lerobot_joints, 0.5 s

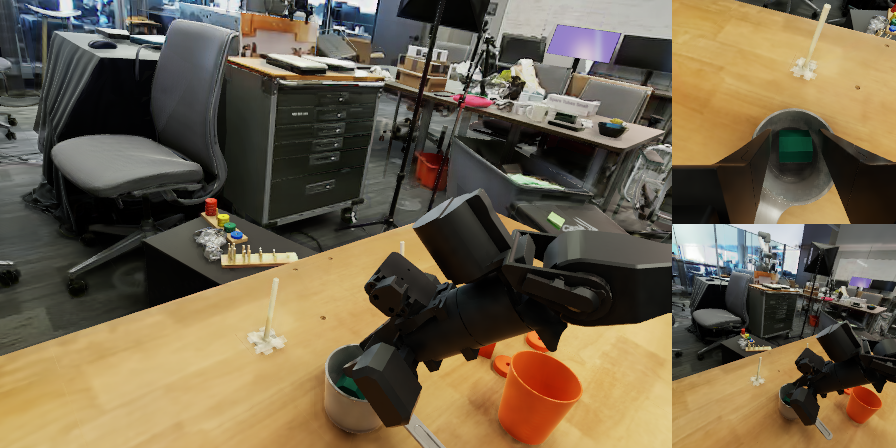R joints 24 154 132 -25 0 0, 612 273 78, 62 27 -74, 41 -91 1, 42. Camera 384 551 414, 66 -61 -44, -62 -77 13
{"j1.pos": 24.1, "j2.pos": 154.5, "j3.pos": 132.5, "j4.pos": -25.4, "j5.pos": 0.0, "j6.pos": -0.3, "grip.pos": 49}

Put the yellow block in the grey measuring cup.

{"j1.pos": 24.1, "j2.pos": 150.6, "j3.pos": 129.7, "j4.pos": -26.4, "j5.pos": 0.0, "j6.pos": -0.3, "grip.pos": 72}
